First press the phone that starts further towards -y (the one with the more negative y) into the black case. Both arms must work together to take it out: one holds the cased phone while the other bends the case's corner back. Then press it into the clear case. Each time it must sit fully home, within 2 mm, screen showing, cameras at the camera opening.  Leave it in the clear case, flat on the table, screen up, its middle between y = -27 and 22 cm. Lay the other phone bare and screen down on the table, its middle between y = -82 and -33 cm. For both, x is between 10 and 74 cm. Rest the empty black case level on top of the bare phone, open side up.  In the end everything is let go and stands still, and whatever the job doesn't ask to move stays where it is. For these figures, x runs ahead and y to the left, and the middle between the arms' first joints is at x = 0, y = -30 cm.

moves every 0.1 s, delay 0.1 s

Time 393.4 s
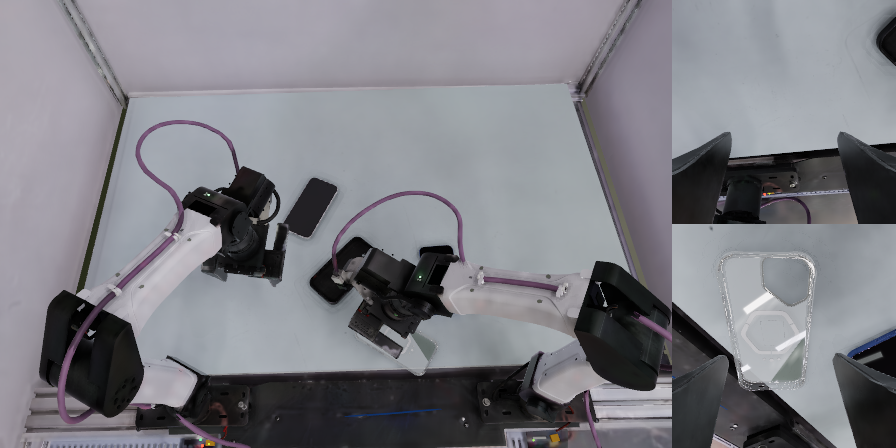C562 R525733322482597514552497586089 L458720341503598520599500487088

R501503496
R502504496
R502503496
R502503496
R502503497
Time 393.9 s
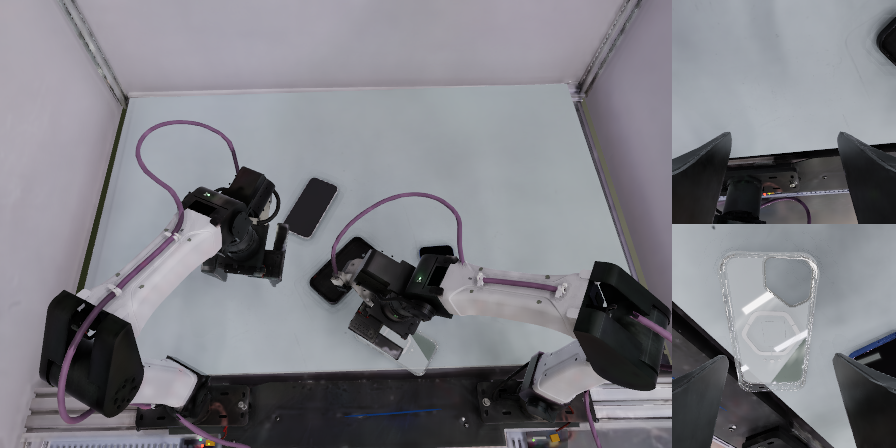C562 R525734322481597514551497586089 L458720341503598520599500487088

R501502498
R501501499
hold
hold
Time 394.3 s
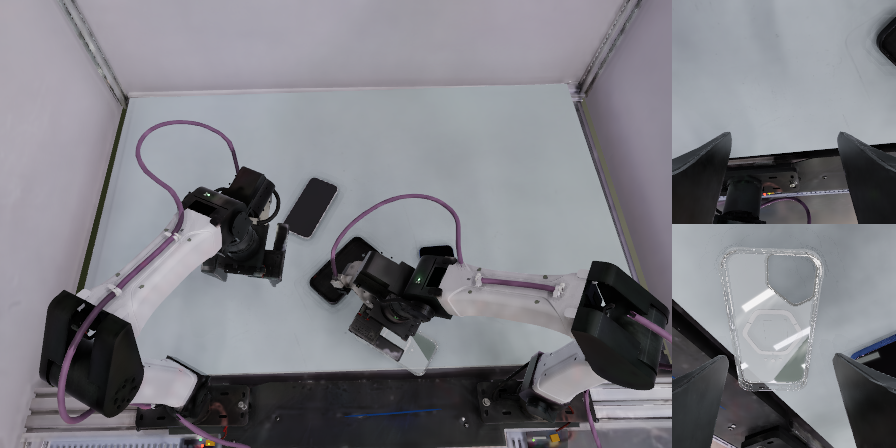C562 R526734321482598513550498587089 L458720341503598520599500487088

hold
R499506498500503500500
R497511495500505500500
R496514494500506500500
R496512496500507501500
R496509500501506502500
R496508503501506502500
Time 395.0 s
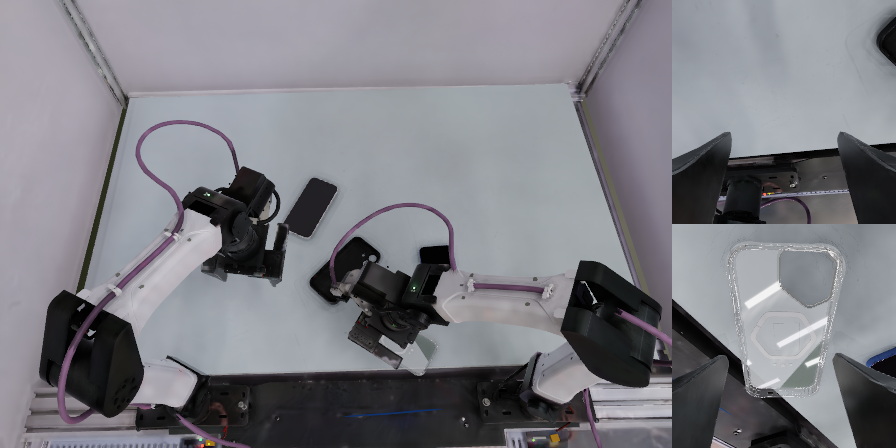C562 R525739318483598511551499586089 L458720341503598520599500487088

R497509503501505502500
R497510503501504501500
R498510503501503501500
R497507503502503501500
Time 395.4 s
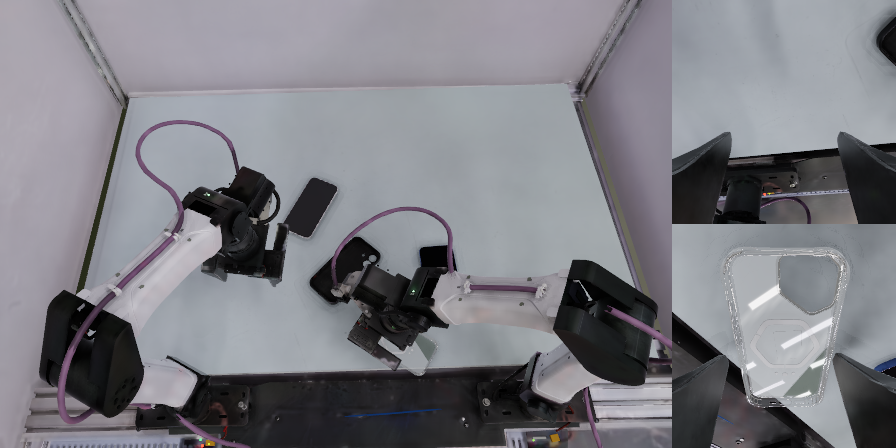C562 R525741318483598511553499585089 L458720341503598520599500487088

R497504503502503501500
R498501503502503501500
R498500503502503501500
R499500504501503501500
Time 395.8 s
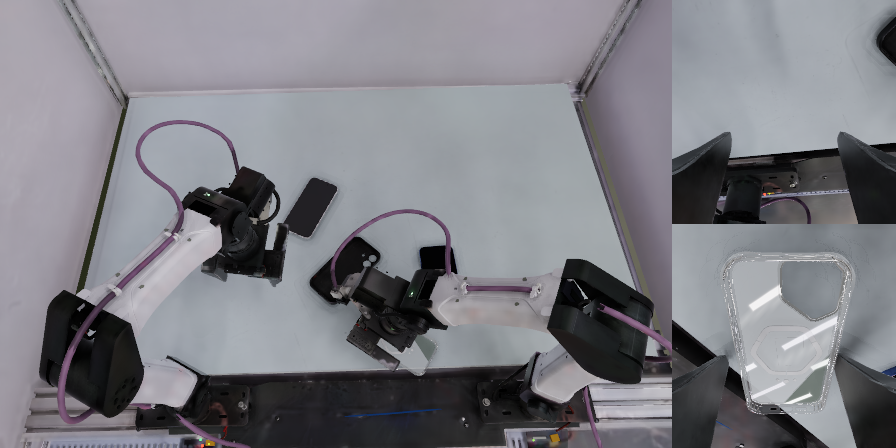C562 R525742318482598512553499585089 L458720341503598520599500487088

R500500503501503501500
R500500503501503500500
R500500503
R500499503
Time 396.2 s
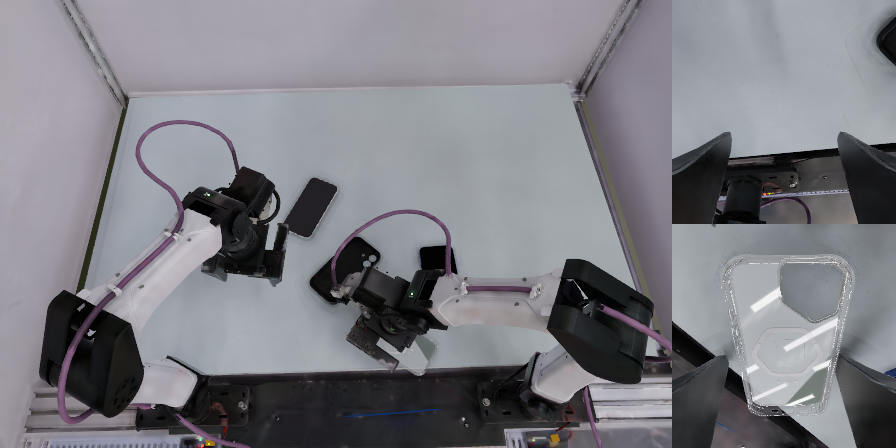C562 R525743318482598512554500584089 L458720341503598520599500487088

R500499503
R500499502
hold
hold
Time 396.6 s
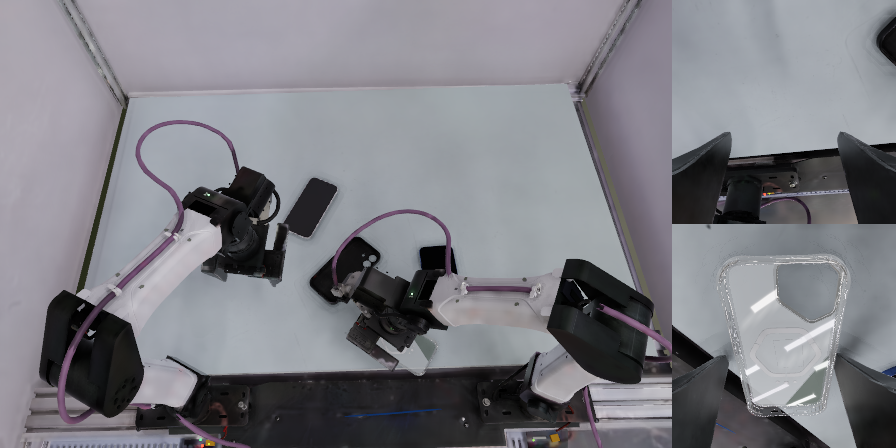C562 R525743319483598513555499584089 L458720341503598520599500487088

hold
R499499500500500500469 L489500500
R499499500500500500469 L478500500
R499499500500500500478 L464500500
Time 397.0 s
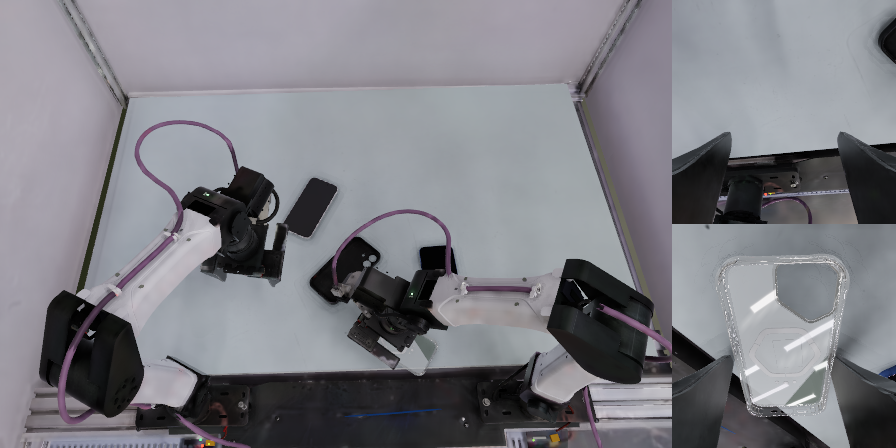C562 R525743319483598513555499584075 L456721341502598519599500488088

R499499500500500500484 L459498500
R499499500500500500484 L457498499500503499500
R499499501500500500484 L471499498499504499500
L471500497499506499500
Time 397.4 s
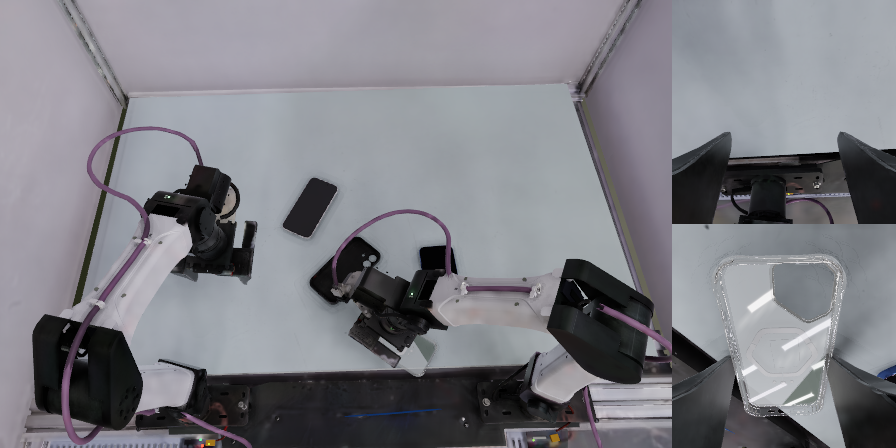C562 R525743319483598513555499584075 L441720342501598521600500493088

L469501496498506499500
L461500496499505499500
L471499497499504499500
R497489501 L472500497499506499500
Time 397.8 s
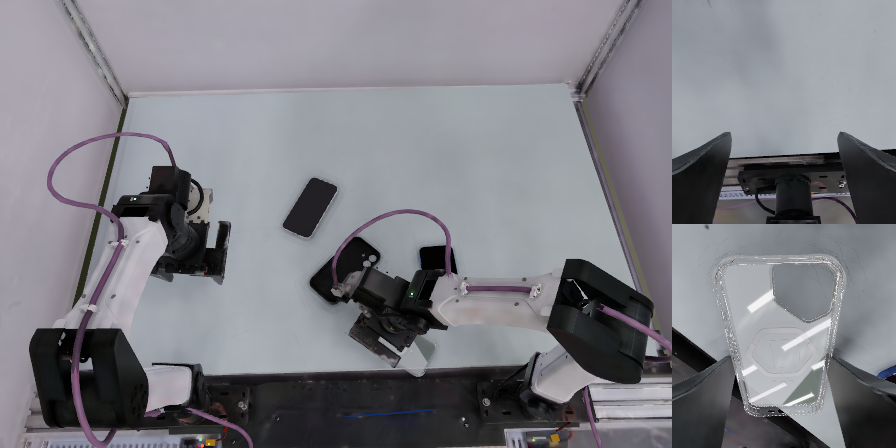C562 R525743319483598513555499584075 L431720342501598520600500493088

R494479502 L471500497499507499500
R492469503500501501490 L462500497499505498500
R494474502 L472500497499504499500
R486482504500505500490 L488500499498506498500
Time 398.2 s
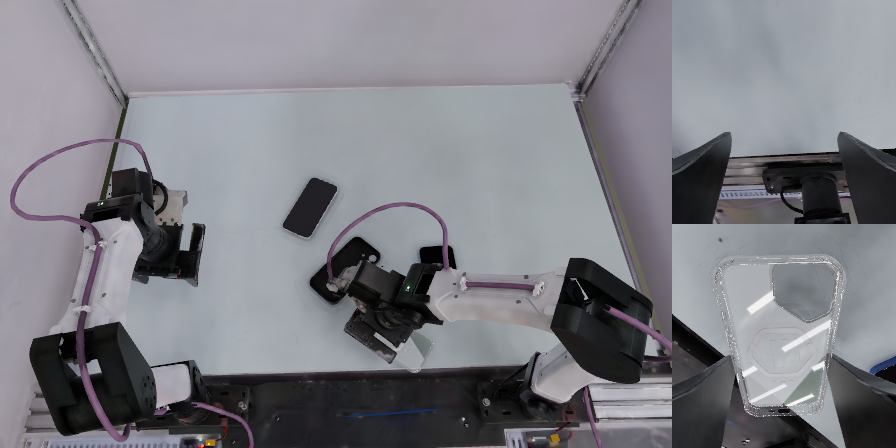C562 R522738320482598513555499583075 L420720341501598521600500493088

R476488506500507500490 L501499502499507498500
R464490510500510500490 L505499503499505498500
R458494512500511500490 L505498503499503498500
R459497511500512500490 L504498503499502498500
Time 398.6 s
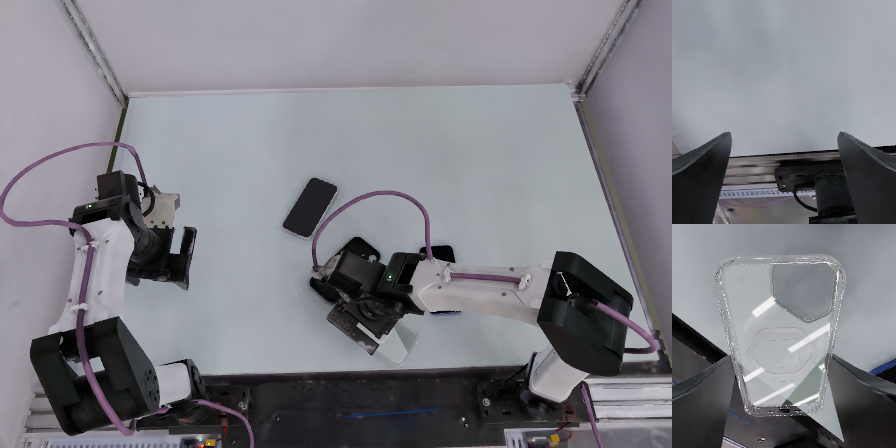C562 R514734323483598514560499580075 L417721340502598520599500490088

R460497512500512500490 L504497503
R473497507500509500490 L503497504
R473496508500509500490 L502497503
R471496508500510499490 L501499501
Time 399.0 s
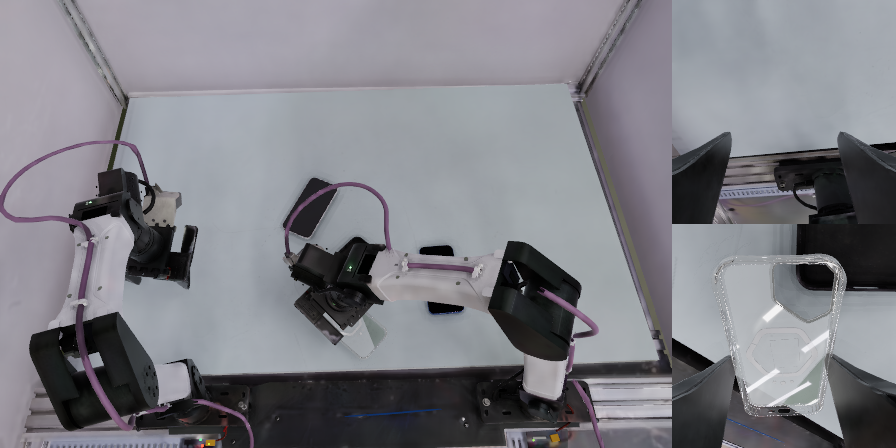C562 R501735327485598516568499573075 L418720341504598519599499488088

R462496511500511499490
R471498507501508499490
R475498506500509499490
R475497506500510498490
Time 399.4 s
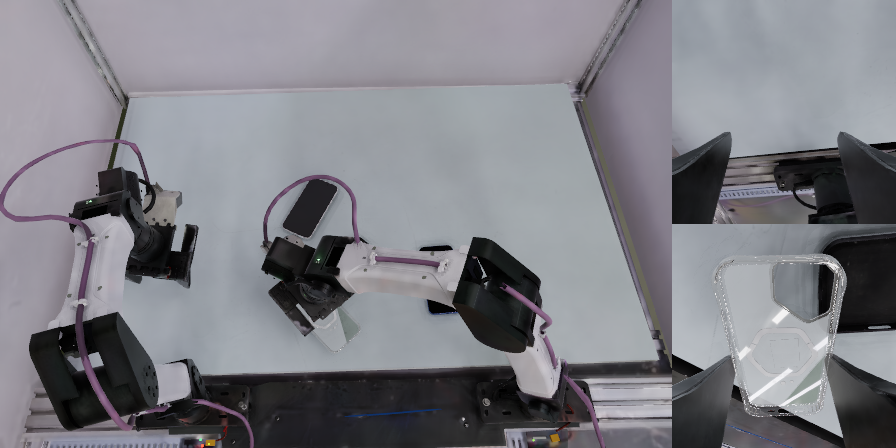C562 R490735330486597517574499568075 L418720341504598519599499488088

R464495511500511499490
R472497508501508499490
R477500505500508498490
R481501504499508497490
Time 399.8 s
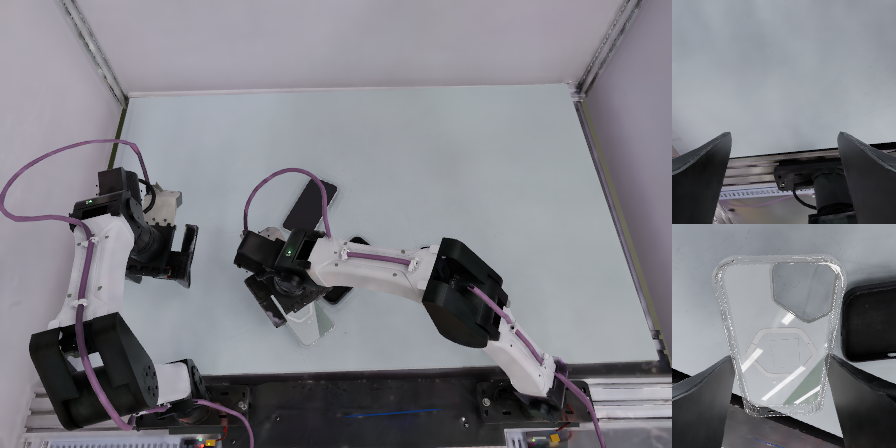C562 R478735334487597519580499560075 L418720341504598519599499488088

R475499507500509498490
R479500506500508498490
R491506501500506497490
R499509498500504497490
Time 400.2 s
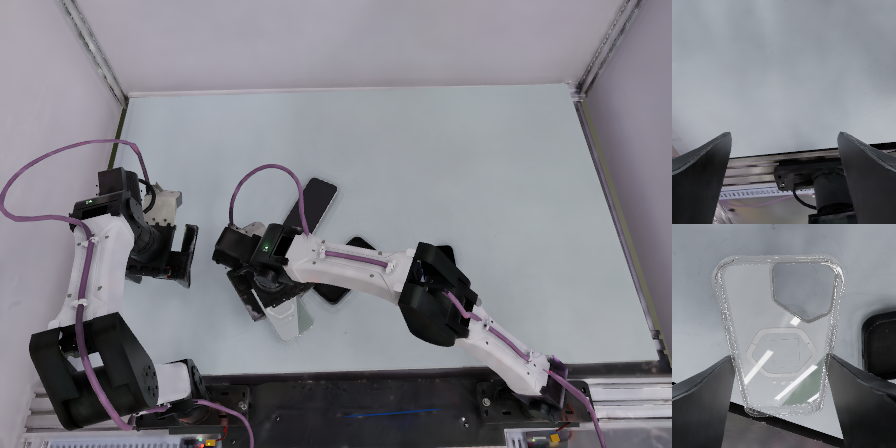C562 R469737337488597520584499554075 L418720341504598519599499488088

R502510498500503497490
R500508499
R500508499
R499507499
